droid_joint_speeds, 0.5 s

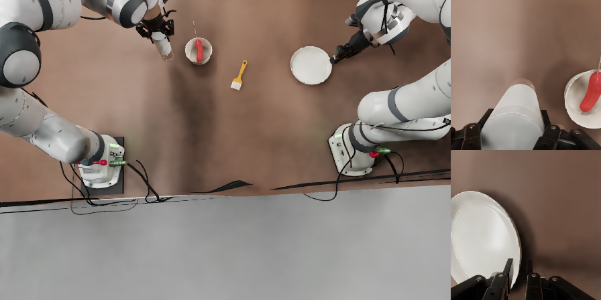R joints -18 7 13 -155 43 146 -56, 356 -492 37, -10 42 -90, 16 -89 -43, 19. L joints -35 6 1 -135 0 140 -37, 426 248 139, -1 0 -100, 7 -100 0, 60. Camera -214 14 1116, 17 -1 -98, -5 -100 0

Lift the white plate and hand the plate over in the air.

[-0.01, 0.02, 0.02, 0.00, 0.01, 0.02, -0.01, 0.79, 0.00, 0.00, 0.00, 0.00, 0.00, 0.00, 0.00, 0.77]
